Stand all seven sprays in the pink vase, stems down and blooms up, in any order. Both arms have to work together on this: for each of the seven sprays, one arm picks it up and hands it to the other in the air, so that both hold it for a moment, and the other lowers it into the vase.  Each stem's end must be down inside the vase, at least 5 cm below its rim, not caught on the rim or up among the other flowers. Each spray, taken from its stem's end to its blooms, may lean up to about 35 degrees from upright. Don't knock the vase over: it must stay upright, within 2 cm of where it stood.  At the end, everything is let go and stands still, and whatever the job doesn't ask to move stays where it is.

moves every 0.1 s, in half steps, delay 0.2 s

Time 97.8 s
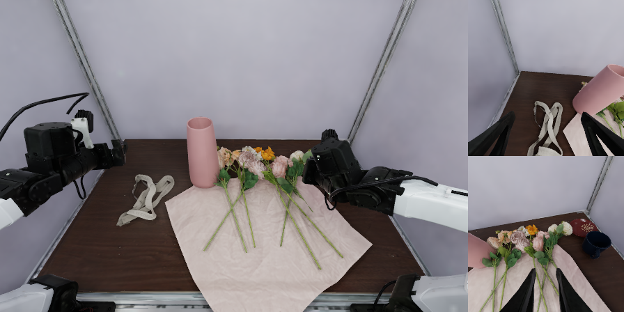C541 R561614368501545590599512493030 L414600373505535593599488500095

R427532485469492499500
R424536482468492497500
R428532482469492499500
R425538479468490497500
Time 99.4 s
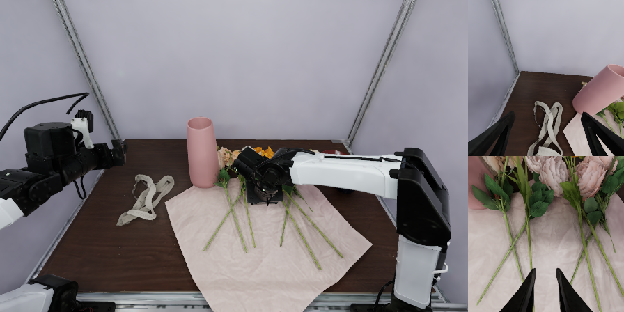C541 R525644361496589545600501507030 L414600373505535593599488500095

R477518493487494500500
R481516493488494499500
R482510495490494498500
R483506497493494499500
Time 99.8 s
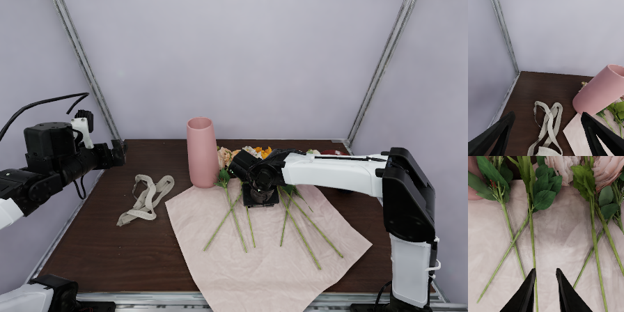C541 R522648359495592539600501509030 L414600373505535593599488500095

R486506498492494497500
R486508498492494497500
R487504500495494498500
R491498500497494497500
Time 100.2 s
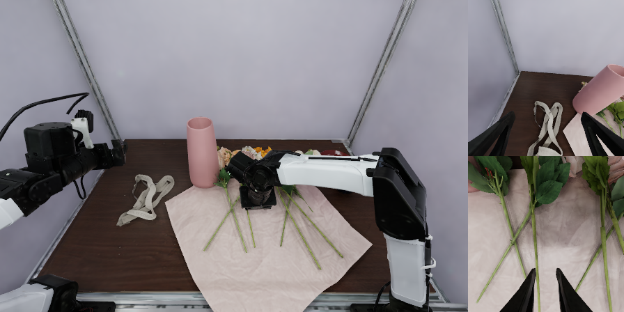C541 R521651359495594535600502510030 L414600373505535593599488500095

R496494500
R496490500
R496492502
R496492502
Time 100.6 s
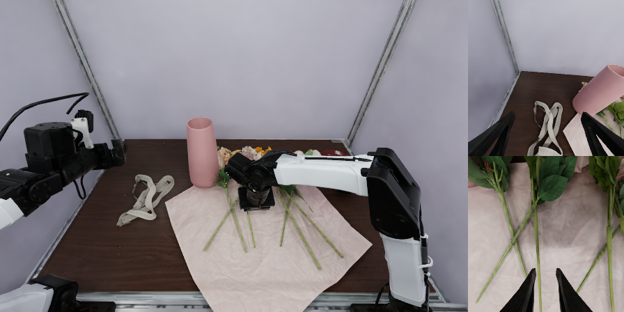C541 R520652358495594533599501511030 L414600373505535593599488500095

R496492502
R496492502
R496492502
R496492502
R496496502
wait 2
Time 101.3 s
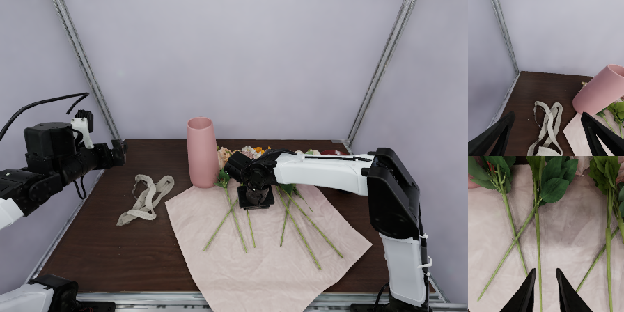C541 R519651359495594533599501512030 L414600373505535593599488500095

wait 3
R494508501
R487518501
R479534503500498500500
R473546503
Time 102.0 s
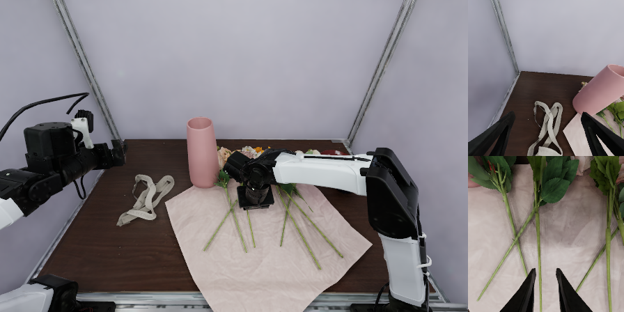C541 R519651359496595532599501512030 L414600373505535593599488500095

R472546506
R473542508505496506500
R478538510505498506500
R486536508505498506500
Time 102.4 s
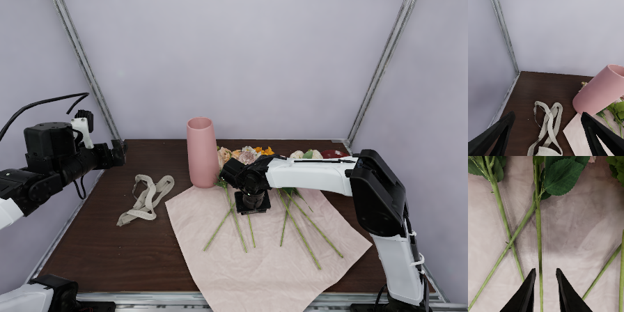C541 R518658359498595531599498513030 L414600373505535593599488500095

R493536503
R498538501
R498534501
R498532501
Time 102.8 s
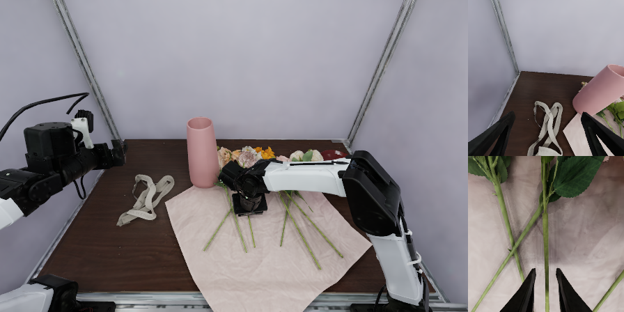C541 R516661361495595532599500513030 L414600373505535593599488500095

R502532499
R503532501
R503534501
R503528501
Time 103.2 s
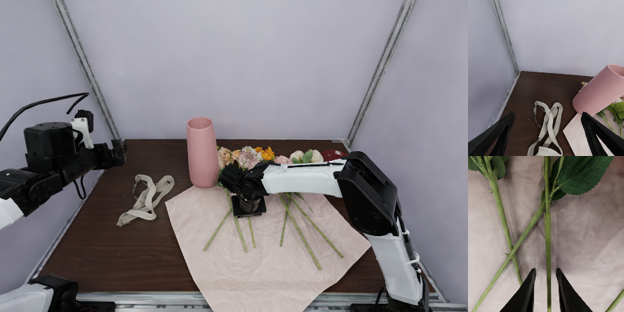C541 R515664361495594533599501514030 L414600373505535593599488500095

R504524500
R505518498
R505516498
R507516497
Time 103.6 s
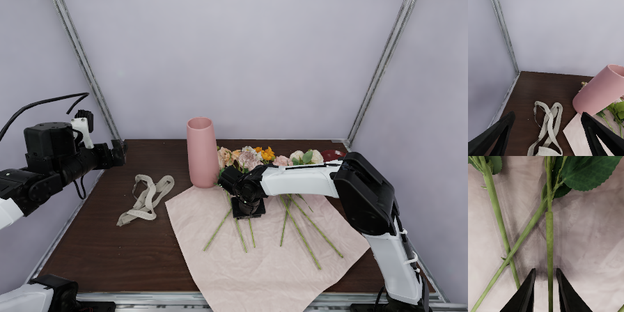C541 R515666361495594533599501514030 L414600373505535593599488500095

R508514499
R507514497
R505514498
R505514498
R505514498
R505514498
R505514498
R506512499
R504508500
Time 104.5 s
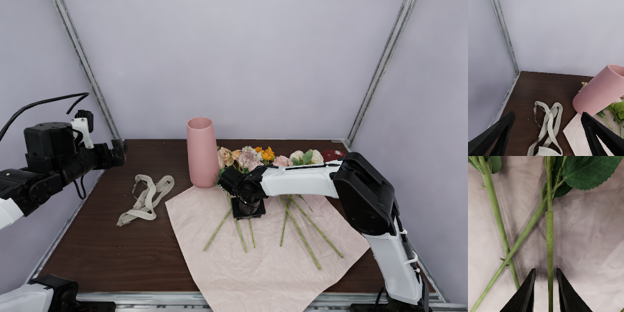C541 R515667361494594533599501514030 L414600373505535593599488500095

hold
hold
hold
R501500502500500500469 L504498498500502500464
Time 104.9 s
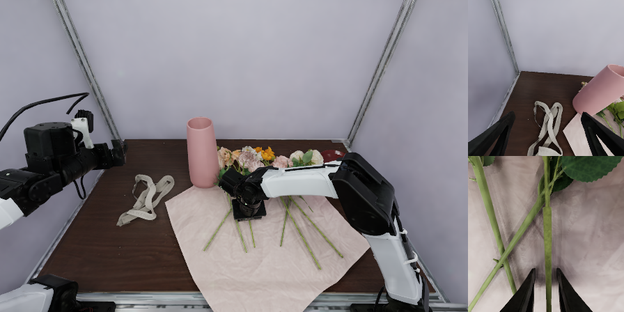C541 R515668361495594533599501514030 L414600373505535593599488500095

R500500500500500500469 L505494498500502500464
R504500498499500498483 L516488493502506499475
L525480487504508498500
L537466481506514499500
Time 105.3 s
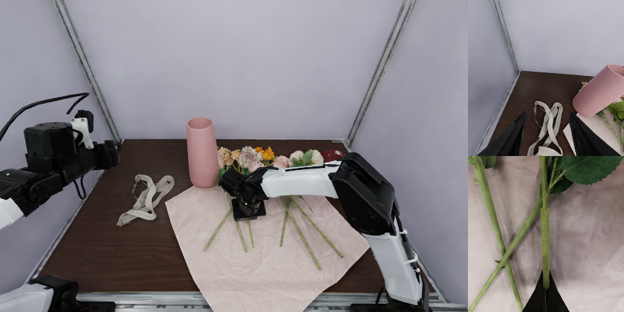C541 R515668361494594533599501514001 L414600373505536593599488500060

L546452475510516498500
L550438471512518497500
L554430469512520497500
R504490498500500500500 L554432469512520497500
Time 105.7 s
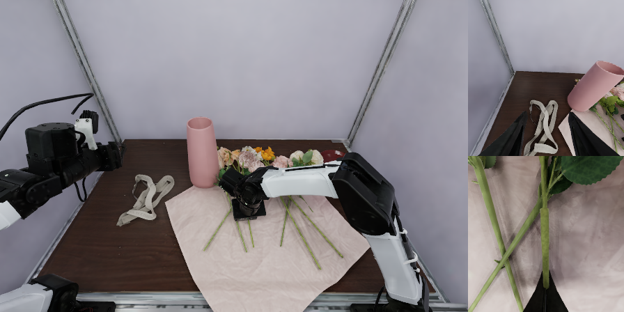C541 R515668361494594533599501514000 L420599370512535593599488492058

R505482498503502503500 L553434467512520497500
R508454494511504506500 L555440466510520498500
R512428492520508511500 L555440466510520498500
R517398488529510515500 L551440468510518498500
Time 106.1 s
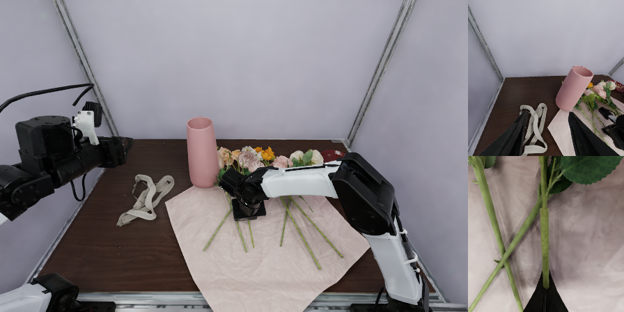C541 R515668361494594533599501514000 L428591366522530593597487481058

R508374490539510524500 L547442472510516498500
R497374499541510527500 L534454478508512499500
R495372502547512531500 L534454478508512499500
R497376503549512530500 L538452476510512498500
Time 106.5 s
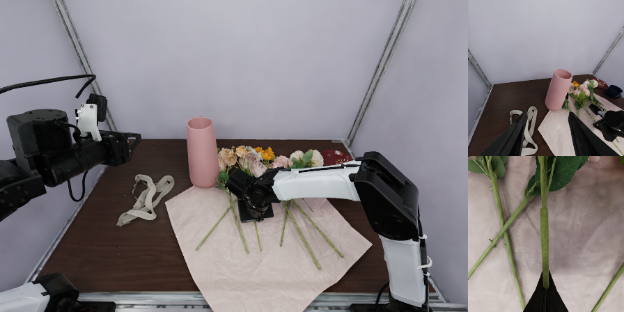C541 R520663358494593537599501513000 L437583361533526591594486469058

R502398504543512527500 L535456480509512500500
R500388504546510529500 L542454481511514499500
R499376507551510534500 L545454482509514500500
R499394507542510529500 L537460485509512500500
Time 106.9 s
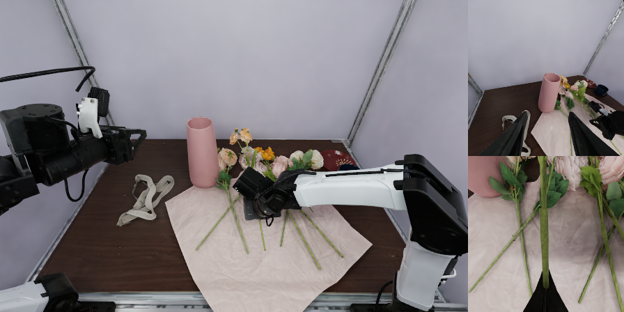C541 R521649355485584553599509514000 L444577357541522588591486461058

R497382508545508532500 L543454483511514499500
R496376511551506534500 L545452482511514499500
R503374507555504534500 L558444478513520499500
R503364503560502536500 L565438479514522498500
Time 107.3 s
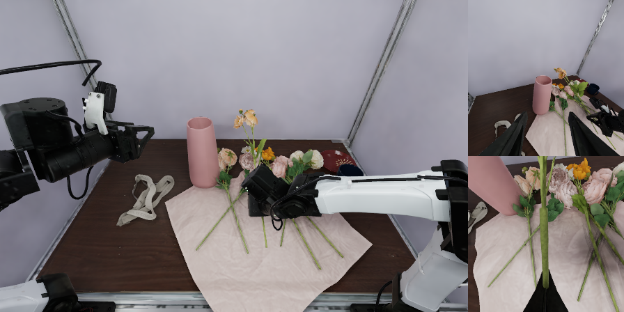C541 R522639354478572565598516515000 L450573355548520585588487454058

R498356510563498537500 L566440481514522496500
R497358512563498537500 L568440480515522495500
R496364515562494535500 L571434478516524493500
R496366515563492533500 L571432478518524492500
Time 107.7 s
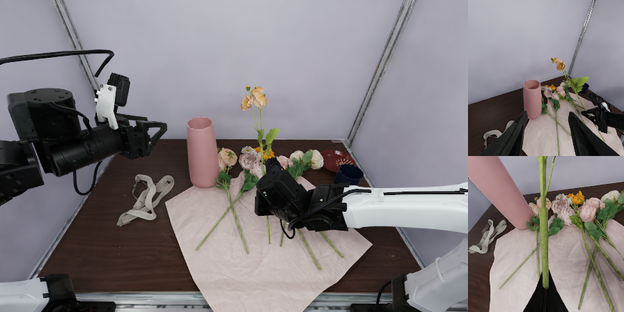C541 R523630354470557577595522521000 L459569352555519581583489446058

R493368514562488531500 L574432479518526492500
R493368514562486531500 L575430477518528492500
R494366516562486531500 L575426477519528489500
R494366516562482531500 L577426476517528490500
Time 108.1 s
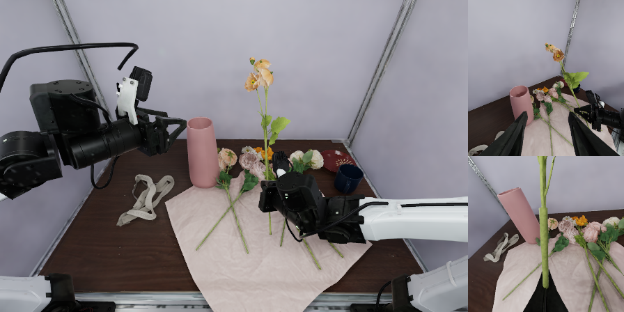C541 R523618356459532586591523535000 L471565351564517575576491436058

R492366517563480528500 L577432476517530490500
R491370513563478526500 L575434477517530490500
R491388504550480523500 L554444478516524491500
R488400503548480518500 L549446478514522492500
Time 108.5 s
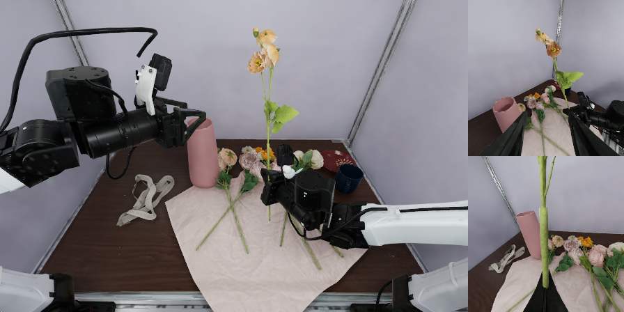C541 R522609361452509587587519546000 L483559349573513567568493427058

R487414501543480513500 L542446476514520492500
R488422503543480511500 L542444476514518492500
R490438498534484511500 L530454480512514492500
R490438493531484510500 L525462482510514493500
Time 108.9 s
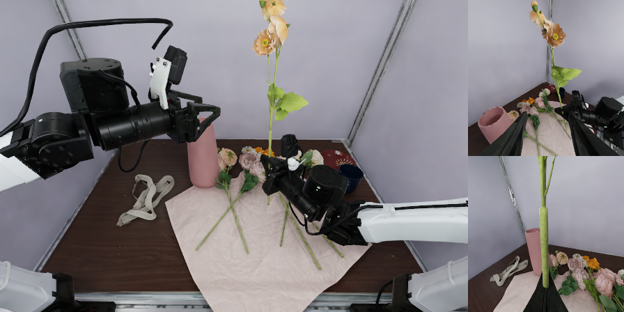C541 R521599364446491583582513555000 L490555348578510561562495422058

R492440493529484511500 L519462485509512491500
R494440496529486511500 L519460485509512491500
R497442497529486511500 L519460485509510491500
R496444495527486512500 L518462485509510491500
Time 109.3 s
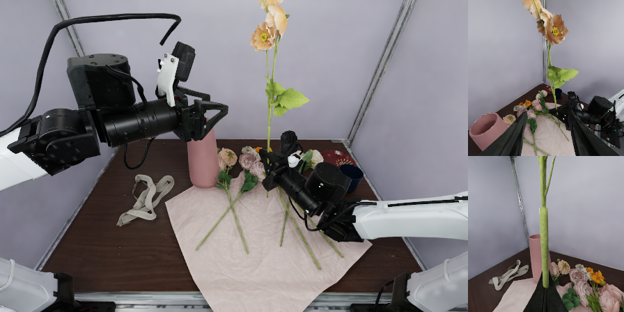C541 R520595366441483579579507561000 L493554347581509558559496419058

R495440494527486512500 L517462484509510491500
R497438493527486512500 L517462484509510491500
R496442491523490512500 L513462485509510491500
R497444488519492513500 L510464484509508491500
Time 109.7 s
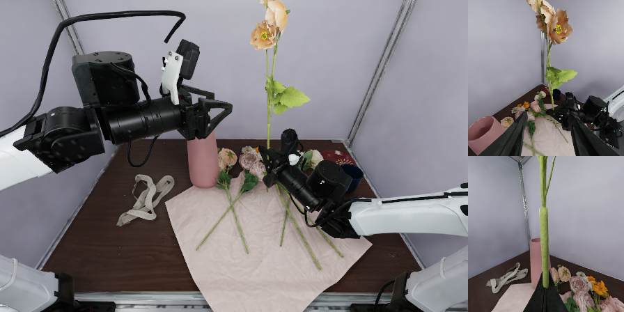C541 R519594368438478575577502564000 L495553347582509557557496418058

R499446487517494512500 L507466486509508491500
R499448489515494513500 L505468487509506491500
R500450491513494514500 L505468487508506494500
R500450491513494514500 L503470488508506494500
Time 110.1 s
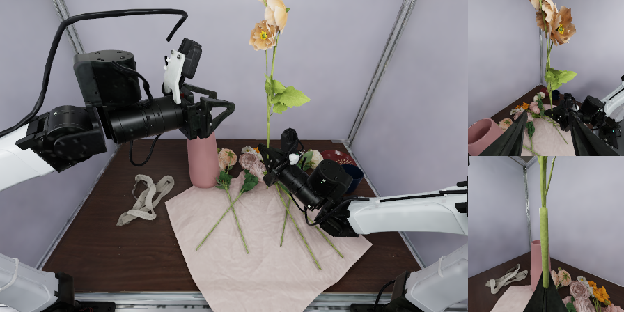C541 R519593368436476573575499566000 L496553346583508556556496417058

R500452491513496514500 L503470488508506494500
R501452493511496515500 L503472488506506495500
R501454493510496513500 L503472488506506495500
R501454493510496513500 L503472488506506493500
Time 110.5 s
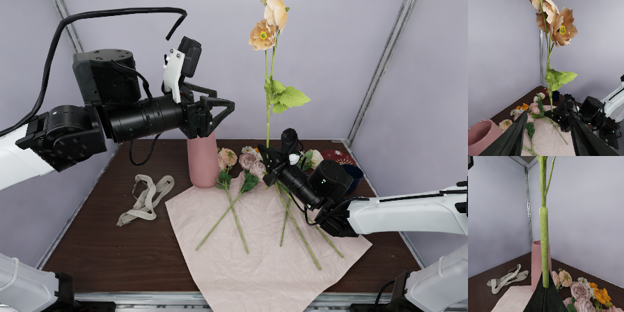C541 R519592368435475572575499567000 L496552346583507556556496417058

R503452492510496513500 L503476488506506495500
R501454493510496513500 L504478489506506495500
R503452492510496513500 L504478489506506495500
R503452492510496513500 L504478489506506495500
R503452492510496513500 L504478489506504495500
R503452492510498513500 L504478489506504495500
R503454492510498513500 L502478490506504495500
R504454494510498513500 L502478490506504495500
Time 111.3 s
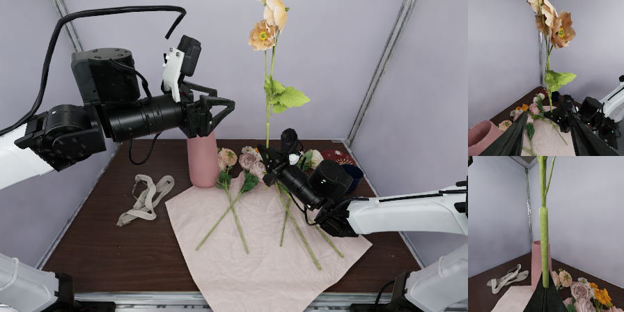C541 R519592367435475572574498567000 L497551346583507555555497417058

R504454494510498513500 L502478490505504496500
R504454494510498513500 L502480490504504494500
R502456495510498513500 L502480490504504494500
R502456495510498513500 L502480490504504494500
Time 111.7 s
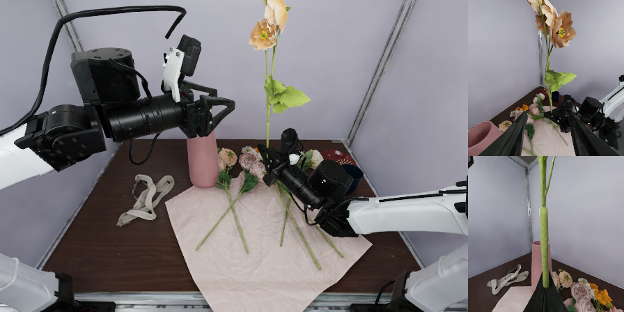C541 R519592367435475572574499567000 L497551346583507555555497417058

R502458495509498511500 L502480490504504494500
R502460495509498511500 L503480492504504494500
R502460495509498511500 L501482493505504496500
R502460495509498511500 L501484493
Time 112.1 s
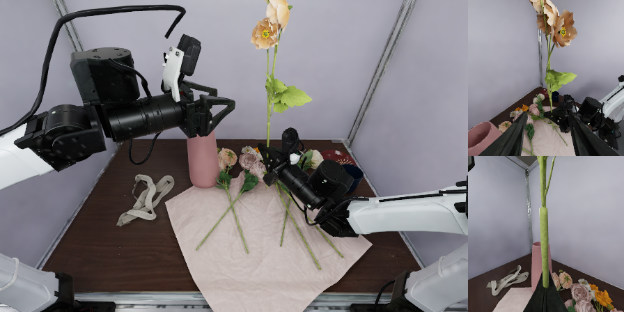C541 R519591367435474571574499567000 L497551346583506555555497416058

R502460495509498511500 L500488496
R502462495509498509500 L498488496
R500462496509498509500 L498488496
R500464496507498510500 L498488496
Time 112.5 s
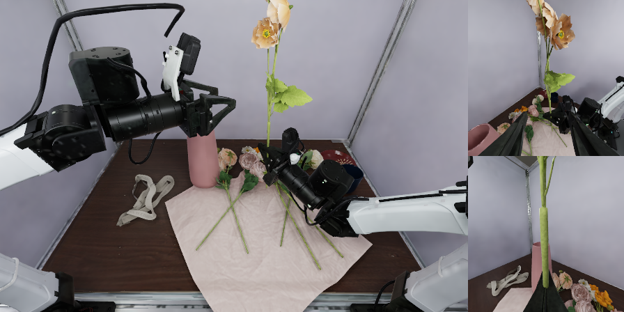C541 R519591367435473571574499567000 L497550345584505554554497416058

R500466496507498510500 L498488496
R500468496506498508500 L498488496
R500470496506498508500 L498488496
R500472496506498508500 L498490496
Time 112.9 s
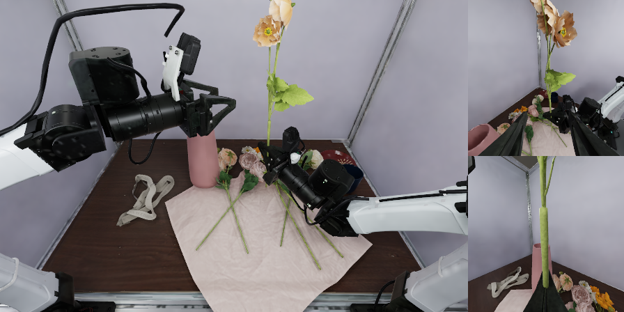C541 R519590367435472571574499567000 L497550345584505554554497416058

R500470496506498508500 L499494498
R500472496506498508500
R501472497505498506500
R500472496505498506500
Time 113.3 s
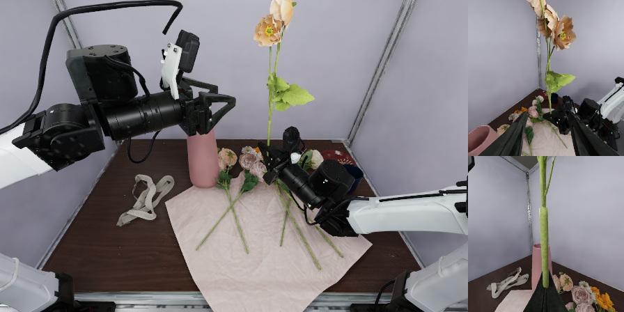C541 R519590367435472571574499567000 L497549345584504554554498416058

R501472497505498506500 L514498507
R501472497505498506500 L528500514499500498500
R501472497505498506500 L554502526498500496500
R500472496505498506500 L576510536497498497500
R501472497505498506500 L565512532
R501472497505498506500 L564510535495498498500
R501472497505498506500 L558504535496498495500
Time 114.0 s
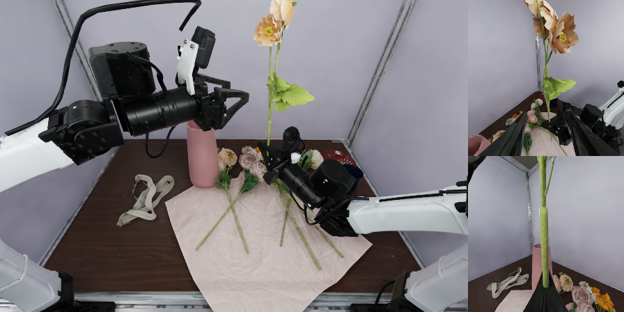C541 R519590367435472571574499567000 L503548348585502553553498415058

R501472497505498506500 L541494527497496493500
R501474497505500506500 L543500531495496494500
R501476497503500507500 L540508530492496497500
R501480497503500507500 L537500529494496496500
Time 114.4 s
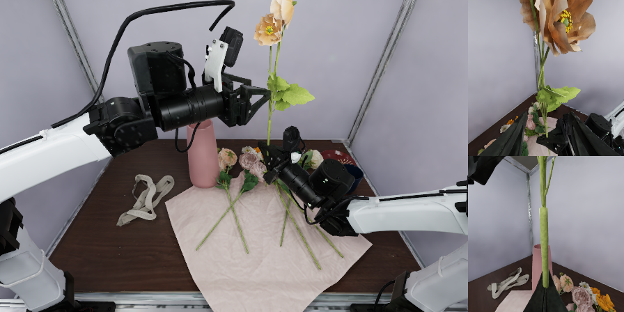C541 R519589367435471570574499568000 L514549353585502552552497415058

R503480497503500507500 L535506528493496499500
R504480498503500507500 L529514524494496501500
R504480498502500505500 L523516522492496501500
R502482499502500505500 L521520521493496503500
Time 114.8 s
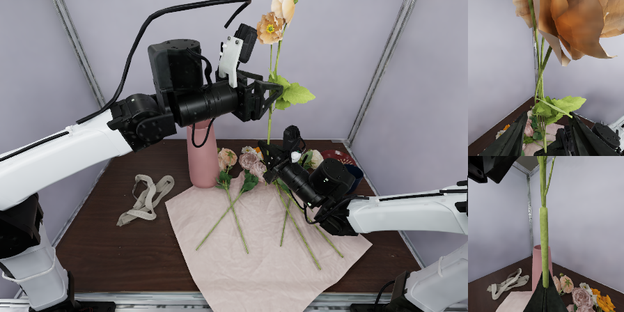C541 R519589367435471570574499568000 L521547356585499552552497415058

R501482497502500505500 L517520519491496504500
R501482497502500505500 L515522519491496504500
R501482497 L515526519492496506500
R501484497 L516532521490496507500
